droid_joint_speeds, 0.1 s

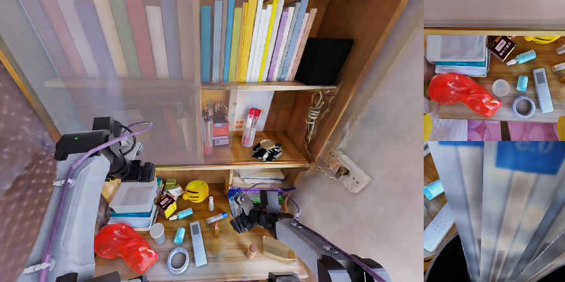R joints -1 66 24 -12 -31 -34, 264 -130 237, 51 51 -69, 69 -72 -1, 76. L joints 13 77 97 -82 5 12, 276 257 475, 47 2 -88, 0 -100 -2, 93. Camera -83 21 872, 82 -5 -57, -4 -100 3

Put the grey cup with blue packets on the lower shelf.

[-0.15, -0.39, 0.76, -1.04, 0.04, 0.08, 0.31, 0.00, 0.00, 0.00, 0.00, 0.00, 0.00, 0.00]
